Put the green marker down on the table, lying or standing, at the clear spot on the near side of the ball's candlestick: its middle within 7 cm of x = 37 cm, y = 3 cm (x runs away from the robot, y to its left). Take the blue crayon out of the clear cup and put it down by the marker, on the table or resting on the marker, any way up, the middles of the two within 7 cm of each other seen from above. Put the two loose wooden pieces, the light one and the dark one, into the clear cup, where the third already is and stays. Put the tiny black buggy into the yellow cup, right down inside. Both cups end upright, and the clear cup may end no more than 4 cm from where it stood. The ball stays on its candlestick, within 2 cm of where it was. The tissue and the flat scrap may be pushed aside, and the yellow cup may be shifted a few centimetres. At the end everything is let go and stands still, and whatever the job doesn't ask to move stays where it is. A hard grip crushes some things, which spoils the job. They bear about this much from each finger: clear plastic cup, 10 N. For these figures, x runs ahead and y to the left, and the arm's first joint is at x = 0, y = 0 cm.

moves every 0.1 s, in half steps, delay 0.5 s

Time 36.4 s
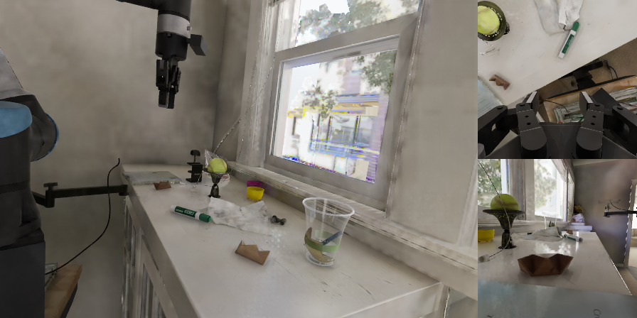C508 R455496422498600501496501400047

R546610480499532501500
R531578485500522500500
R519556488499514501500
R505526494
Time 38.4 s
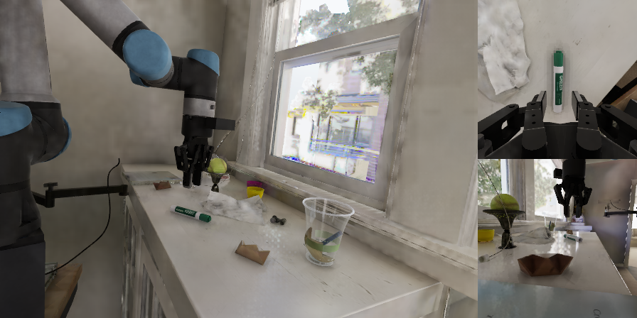C508 R475540414500600500455500411033

R500534500
R500528500
R499514501
R499508501
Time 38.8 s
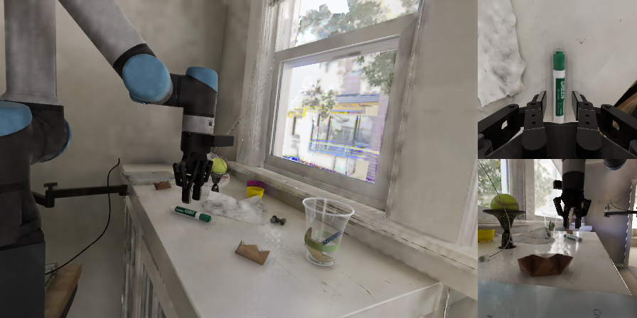C508 R475551414500600500454500411033

R500500500500500500467
R500500500500500500467
R500500500500500500469
R501500501500500500484
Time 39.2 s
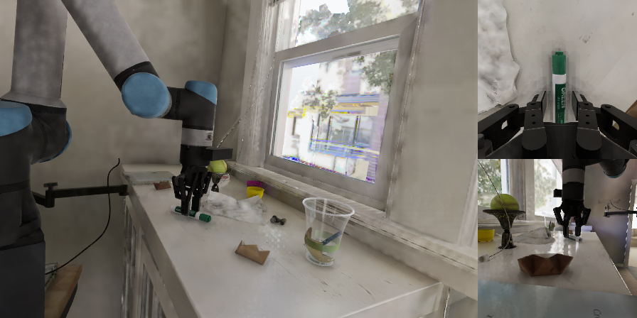C508 R475557414500600500454500411033

R501500501500500500484
R501500501500500500484
hold
hold
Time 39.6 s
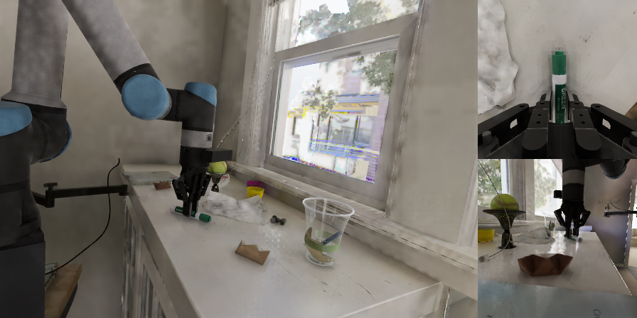C508 R475558414500600500454500411016

R497478503500502500490
R496454504500504500490
R474438528501514499490
R453440551501524499490
R424454580500532497490
R413466591499534499490
R420498584500534500490
R433520569500532500490
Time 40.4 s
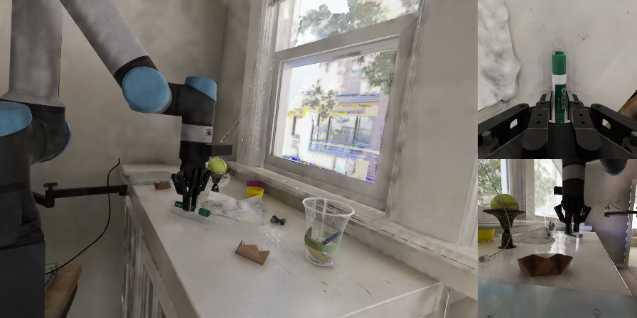C508 R474553415499600500452500412016

R459548541500526500490
R474558525500522500490
R492554506500514500490
R496540502500506500490
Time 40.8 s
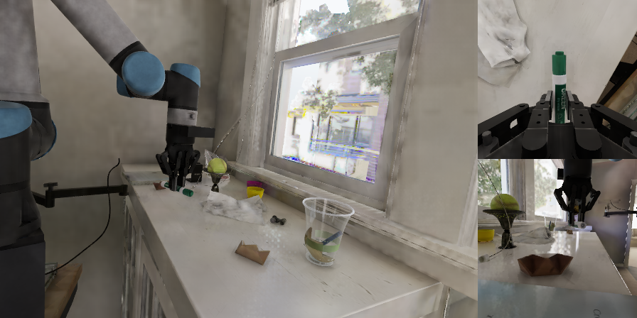C508 R461546429500600500436500423016

R499520499
R497510500
R499502501500500500514
R500500500500500500514
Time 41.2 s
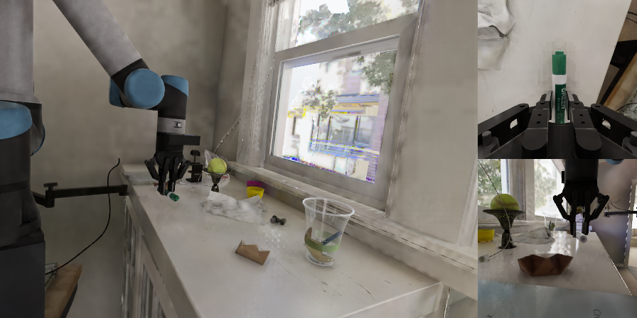C508 R454554436500600500424500435016

R500500500500500500514
R500500500500500500506
hold
hold
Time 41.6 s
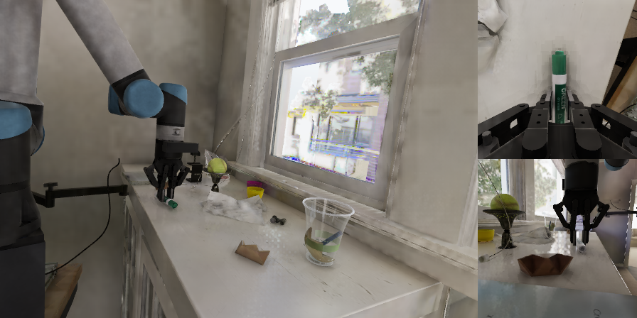C508 R454557436500600500424500436016

R500478500
R500456500
R518442489501500499482
R534444477500500497482
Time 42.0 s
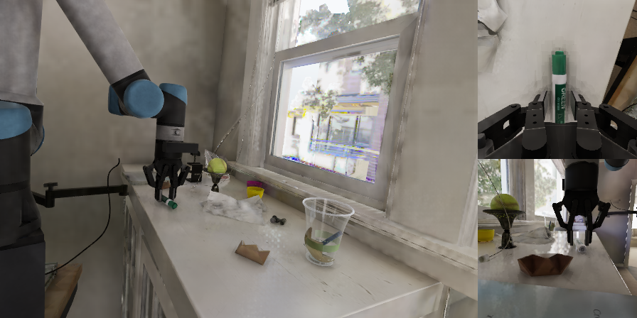C508 R454557436500600500424500436030

R569446455498498496483
R591446440496496496500
R612450426494494495500
R614452423493494493500
R617456420493494493500
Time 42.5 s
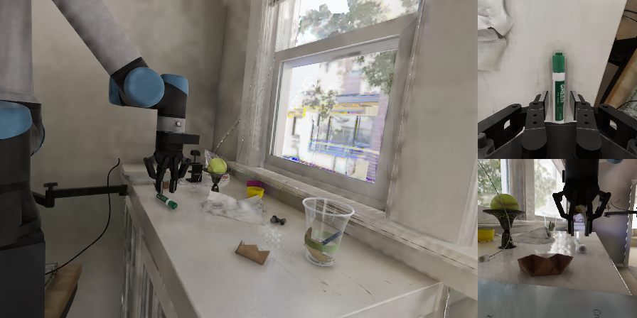C508 R455550435500600500424500436021

R616460419493496493500
R616462419493496493500
R617464420493496493500
R617466420494496495500
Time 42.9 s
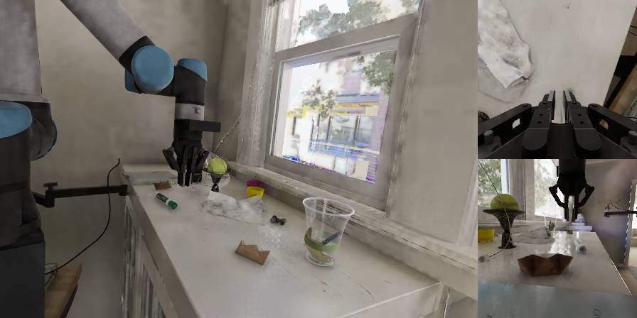C508 R471541424503600497425500434012

R618468419494496495500
R617470417494494495500
R618472419493494493500
R618476419494496495500
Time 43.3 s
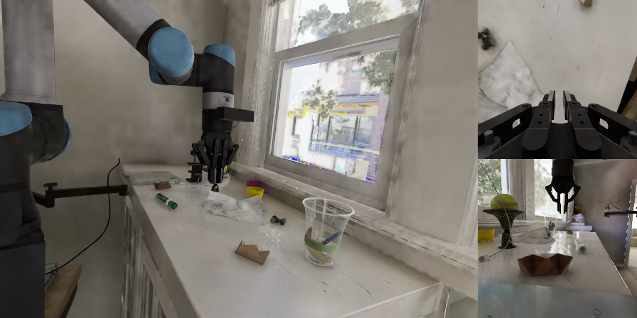C508 R492534410507599492427500431012

R618478419494496495500
R613484422496496496500
R607490425496496496500
R581496442
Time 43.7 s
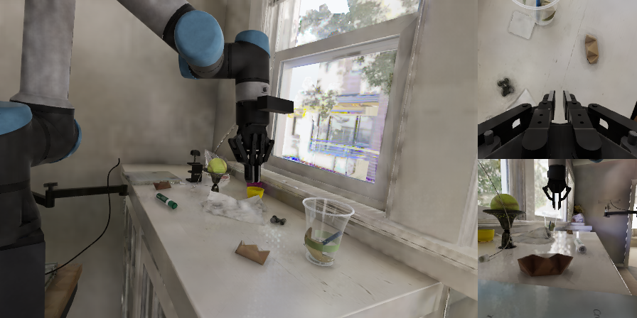C508 R513528395511599489429500429012

R560498455497498497500
R527500479
R514500491
hold
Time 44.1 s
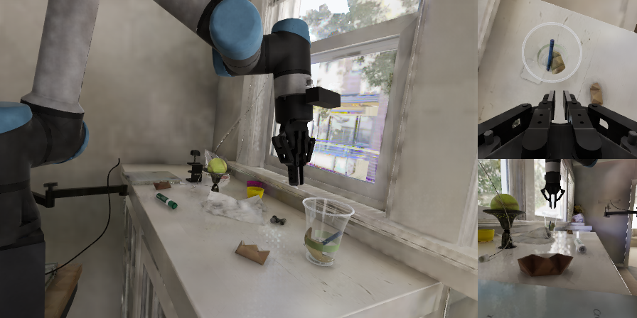C508 R534525381515598486431500427012

hold
R508520494504510496500
R517540491510520493500
R519562488511522491500
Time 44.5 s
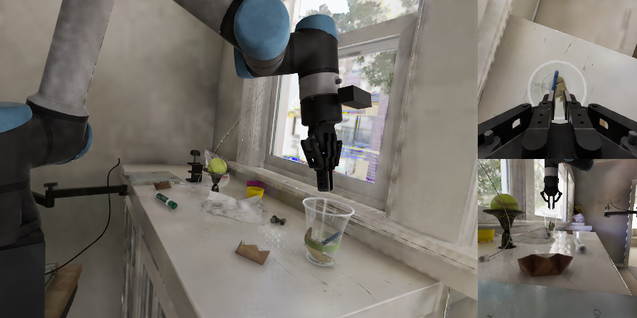C508 R544525374516598485432500427012

R519568488508516494500
R514566491504508496500
R512560492
R507546495
R504536496
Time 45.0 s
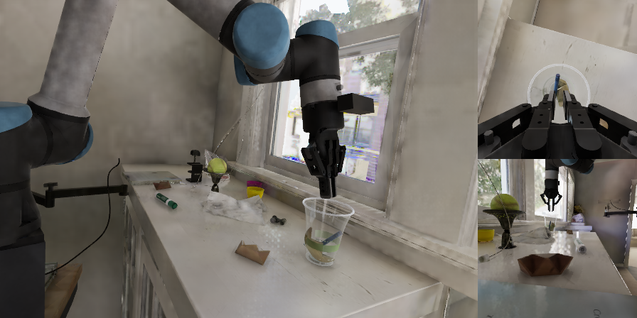C508 R546529373518597487427505432012

R501524499
R501522499
R499516499
R499510499
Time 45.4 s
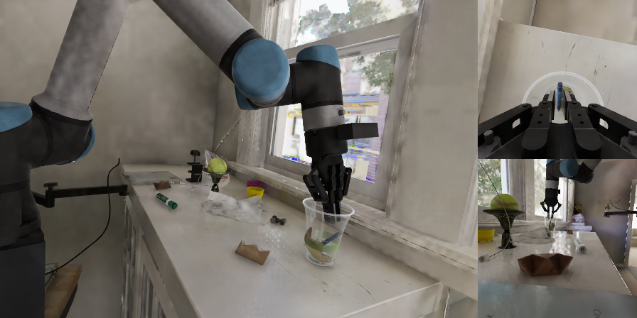C508 R549540372521597488424509436012

R497504500500500503488
R499502501500500503488
R497502500501500501490
R500502500500500500494
